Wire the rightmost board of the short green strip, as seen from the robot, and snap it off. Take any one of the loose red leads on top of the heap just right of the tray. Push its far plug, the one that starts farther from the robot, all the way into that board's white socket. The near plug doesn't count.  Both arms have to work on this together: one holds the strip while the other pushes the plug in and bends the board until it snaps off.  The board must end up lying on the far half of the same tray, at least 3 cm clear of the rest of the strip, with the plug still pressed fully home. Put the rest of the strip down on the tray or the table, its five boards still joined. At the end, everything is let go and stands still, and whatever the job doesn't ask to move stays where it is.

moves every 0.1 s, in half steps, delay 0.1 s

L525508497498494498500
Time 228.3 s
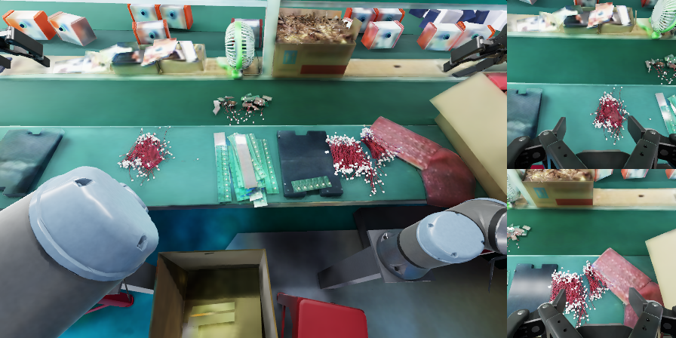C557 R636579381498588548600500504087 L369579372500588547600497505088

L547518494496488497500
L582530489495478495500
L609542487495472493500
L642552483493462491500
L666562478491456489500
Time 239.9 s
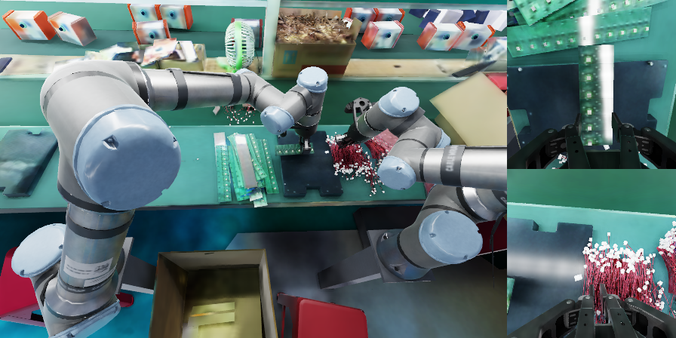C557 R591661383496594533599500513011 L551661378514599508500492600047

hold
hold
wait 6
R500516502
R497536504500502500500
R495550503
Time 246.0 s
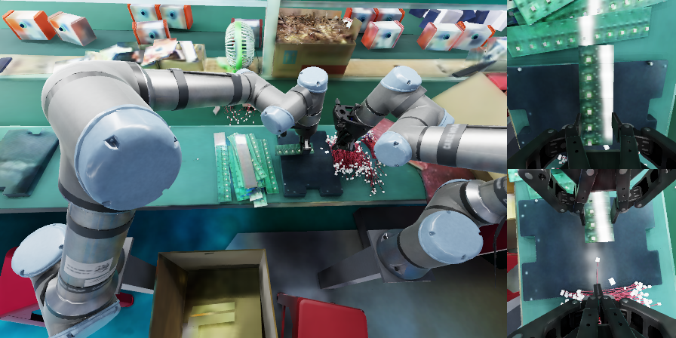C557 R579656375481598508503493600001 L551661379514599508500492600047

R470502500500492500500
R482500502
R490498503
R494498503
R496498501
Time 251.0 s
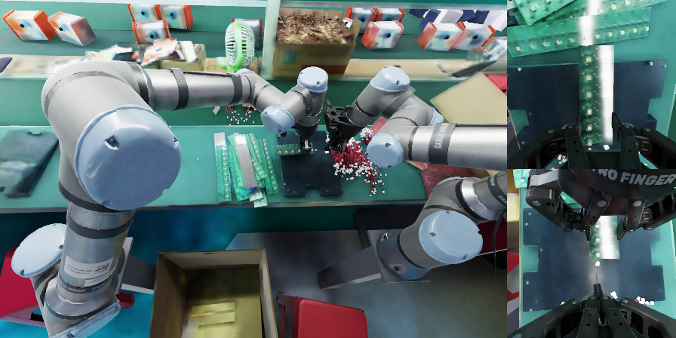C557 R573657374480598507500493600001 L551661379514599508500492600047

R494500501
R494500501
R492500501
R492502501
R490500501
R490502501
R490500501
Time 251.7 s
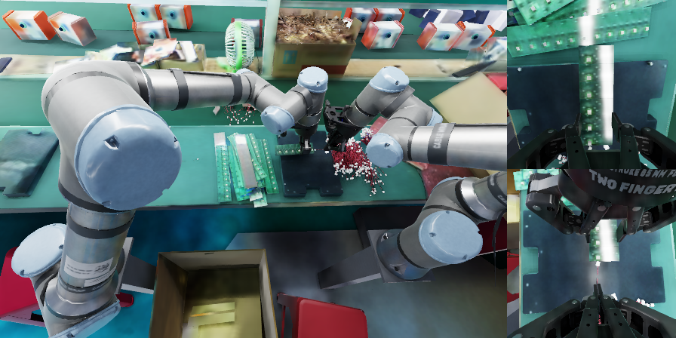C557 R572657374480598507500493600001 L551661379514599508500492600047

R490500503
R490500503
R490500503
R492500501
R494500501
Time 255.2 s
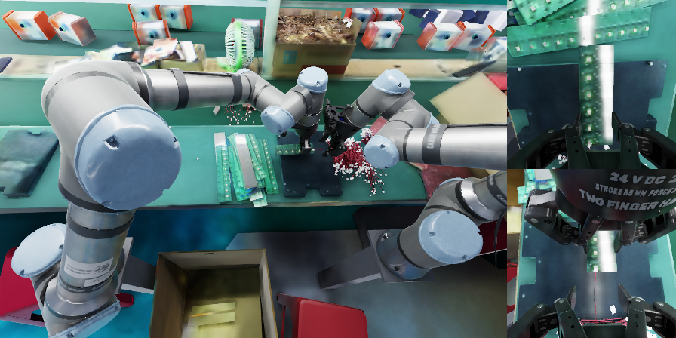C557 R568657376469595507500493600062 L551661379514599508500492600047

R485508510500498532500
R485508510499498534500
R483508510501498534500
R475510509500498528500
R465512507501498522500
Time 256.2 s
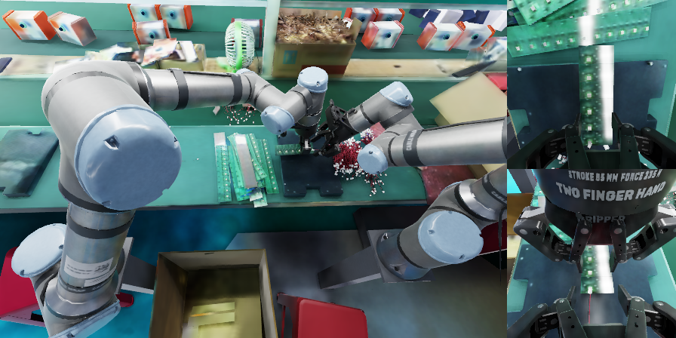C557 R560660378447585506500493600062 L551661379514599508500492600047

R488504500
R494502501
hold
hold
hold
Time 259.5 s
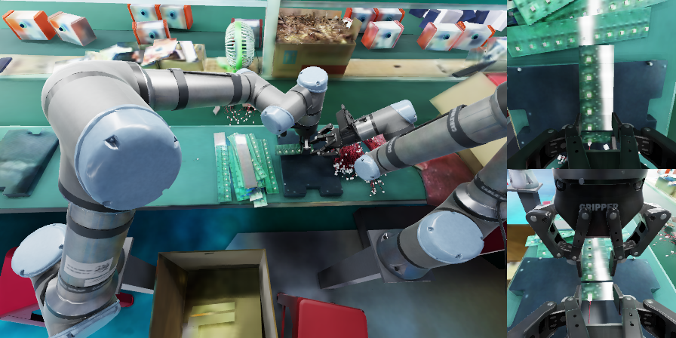C557 R559661378424565505500492600047 L551661379514599508500492600047

R510502499
R508502499
R508502499
R508502499
R510502499
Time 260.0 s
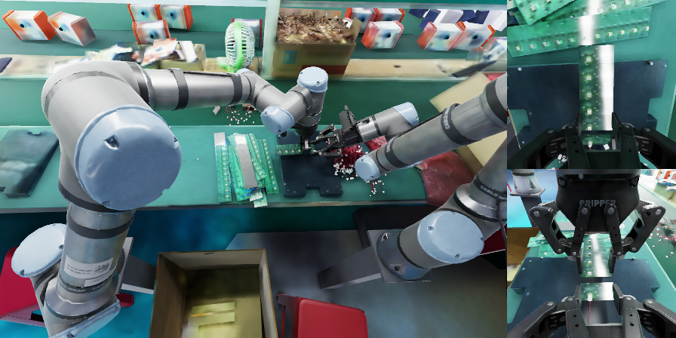C557 R560661378422562504500493600047 L551661379514599508500492600047

R510502499
R510502499
R510502499
R510502499
R510500499
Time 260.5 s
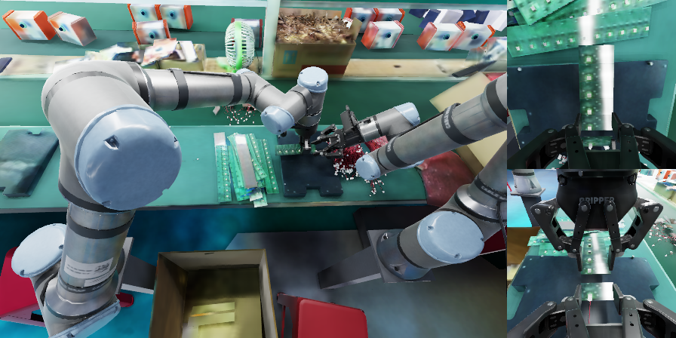C557 R562662378422562504500493600047 L551661379514599508500492600047

R508500499
R506500499
R504500499
hold
hold
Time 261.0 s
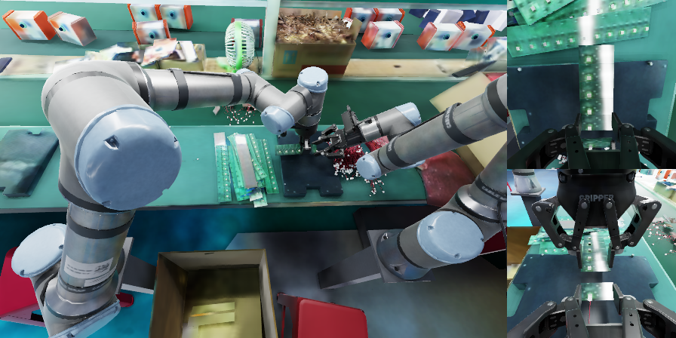C557 R563662378422562504500493600047 L551661379514599508500492600047

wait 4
R500502516501494496490 L500502482500502500490
R497502534501490494490 L501502464498502502490
R497504564500480488490 L501504434497504506490
R496506588498472484490 L502504409495506507490
R494510604498464482490 L503506389494506511490
R491510612497460479490 L503508377494506511490
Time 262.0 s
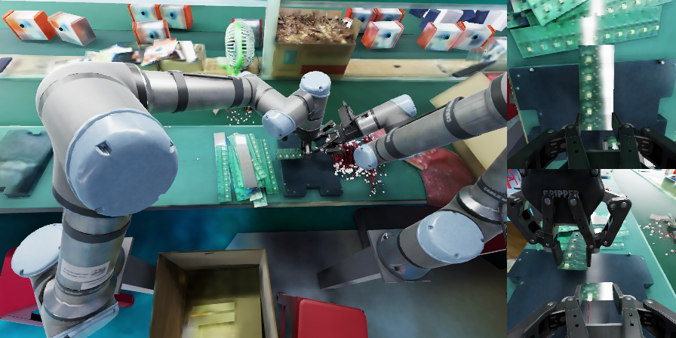C557 R562663384425566499493493599047 L551662372512599507501493600047

R476518600497460479490 L512518381494506513490
R462522586497460479490 L523526388494508513490
R443530559496464481490 L538540416494508513490
R426536538498466482490 L552552443494508513490
R419538519498472484490 L557556467494506511490
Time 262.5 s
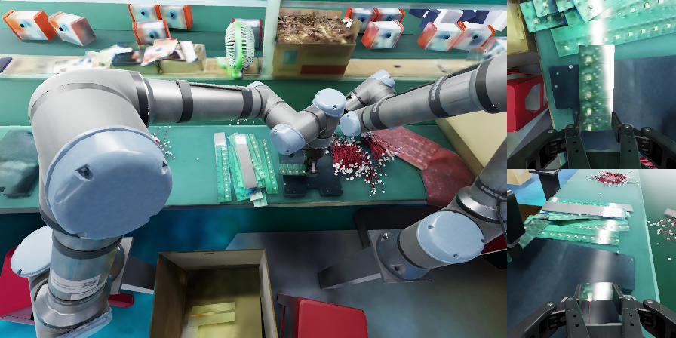C557 R558665398434573483472497596047 L554665356506600503506496600047

R416540509498474486490 L559556484495504509490
R431536503499480490490 L545548492497504508490
R447532501499486492490 L533540496497502506490
R466528499499492494490 L520532499
R480526499 L510526499
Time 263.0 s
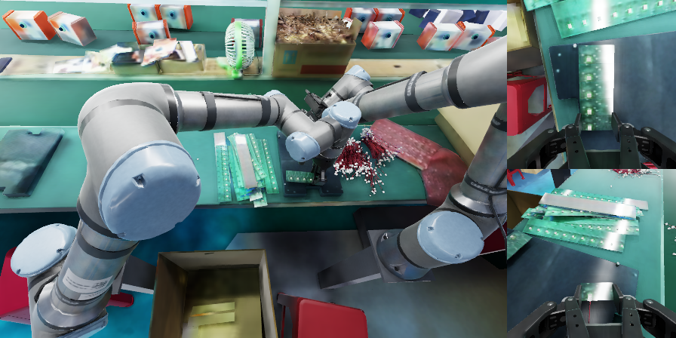C557 R548670400441577475461499592047 L561672353502600501508499600047

R490520501 L506518499
R494514501 L502512500
R496510501 L502508500
R498506502 L502504500
R498504502
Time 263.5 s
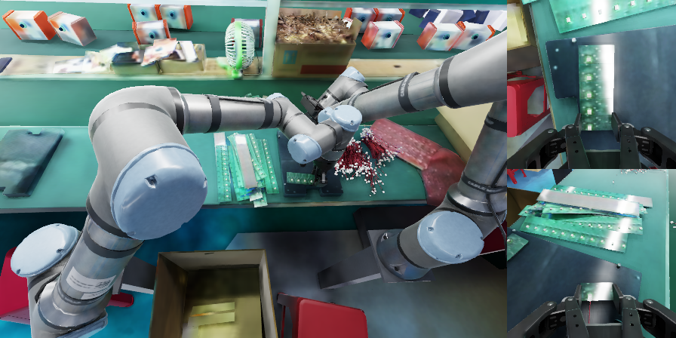C557 R546673400443578474459500591047 L562675352501600500508500600047

hold
hold
hold
R500500500500500500516 L500500500500500500516
R500500500500500502516 L500500500500500500516
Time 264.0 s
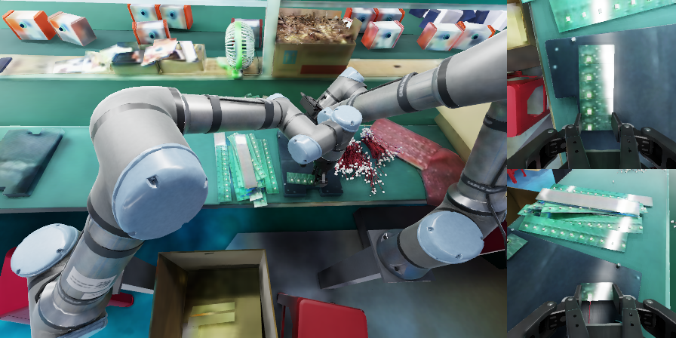C557 R546673400443578474459501591047 L563675352501600500508499600047

R500500498500500502516 L500500500500500500516
R500500498500500502516 L500500500500500500516
R500500498500500500513 L500500500500500500516
hold
hold
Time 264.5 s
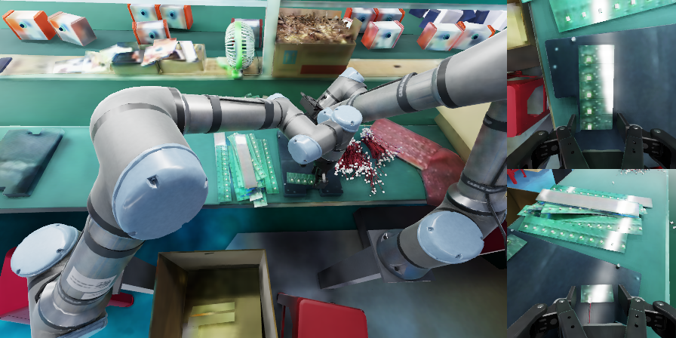C557 R546673400442577474459500591063 L563675352501600501508499600062

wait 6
R504480503 L496482499
R510464503 L492464499
R525438509 L480434497
R538416515 L468404496
R554402521 L456388494
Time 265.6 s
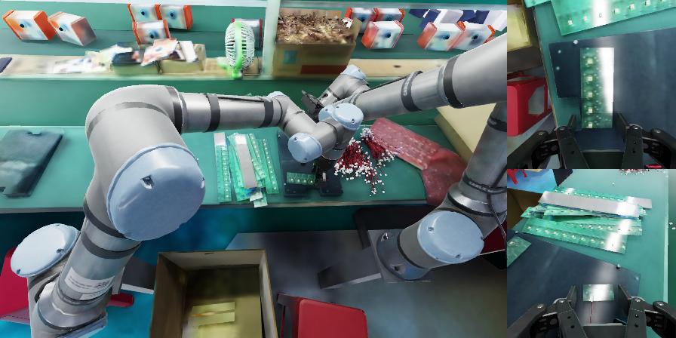C557 R547670400443578474459501591063 L562672352501600500508500600062

R565394525 L445380492
R563404523 L446390493
R560414522 L450402493
R542440516 L462430495
R527460510 L474456496
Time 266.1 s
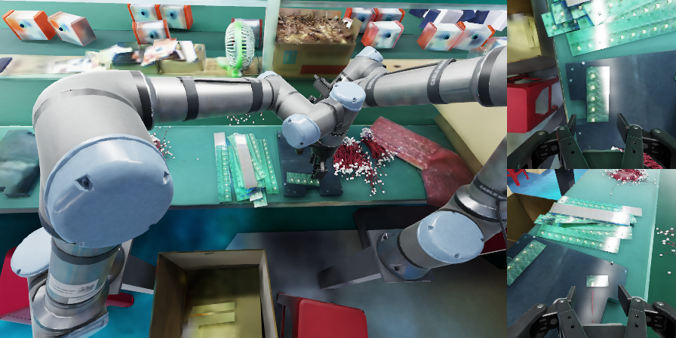C557 R555656403443578474459501591063 L555656351501600501508499600062

R515478506 L484474500
R507488505 L490486501
R504494503 L494492501
R502496502 L496496501
hold
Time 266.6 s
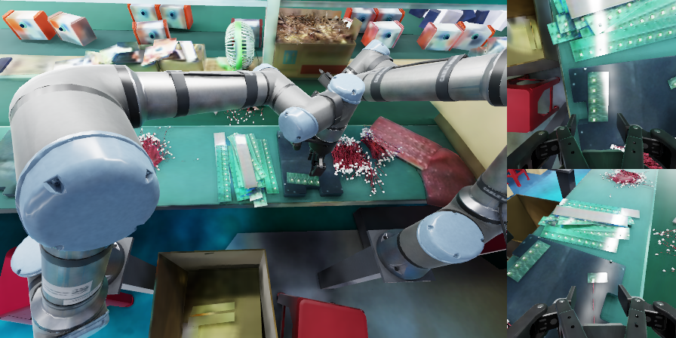C557 R558652404443578474459501591063 L553652351501600501508499600062

hold
hold
hold
hold
hold
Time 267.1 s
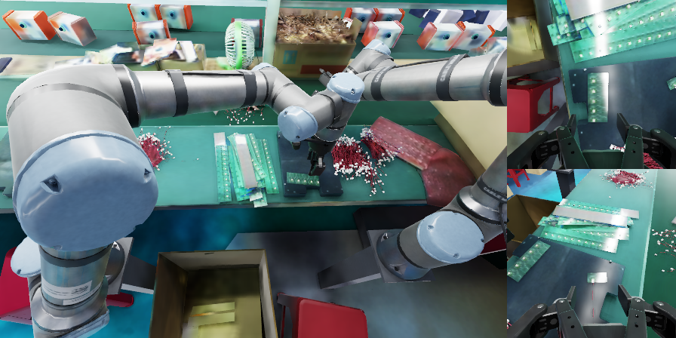C557 R558652404443578474459500591063 L552651351501600501508499600062

hold
hold
hold
hold
hold
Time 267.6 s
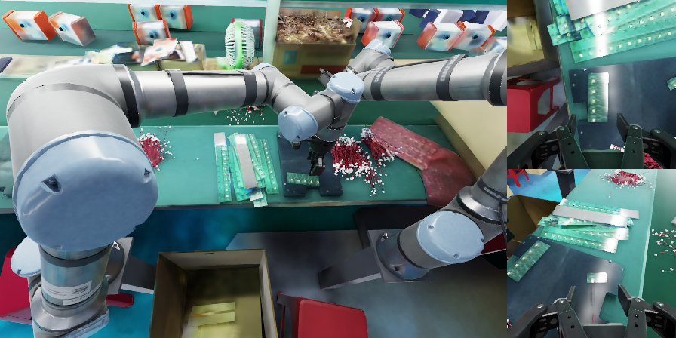C557 R558652404443578474459500591063 L552651351501600501508499600062

hold
hold
hold
hold
hold
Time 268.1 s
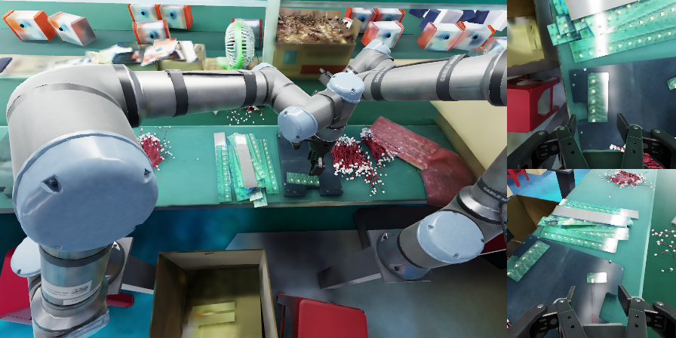C557 R558652404443578474459500591063 L552651351501600501508499600062

done
